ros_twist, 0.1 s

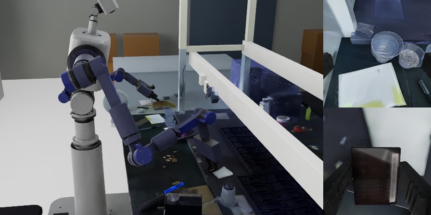R 553 -319 33, 28 3 -96, 36 -93 7, 39. L 378 424 130, 78 -1 -62, 0 -100 2, 82. Camera 122 -1766 869, 12 93 -34, 99 -13 0

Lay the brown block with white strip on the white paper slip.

right_twist: {linear: {x: 0.092, y: -0.044, z: -0.012}, angular: {x: 0.11, y: 0.18, z: 0.08}}
right_gripper: {position: 0.034}
left_twist: {linear: {x: 0.000, y: 0.000, z: 0.000}, angular: {x: 0.00, y: 0.00, z: 0.00}}
left_gripper: {position: 0.081}
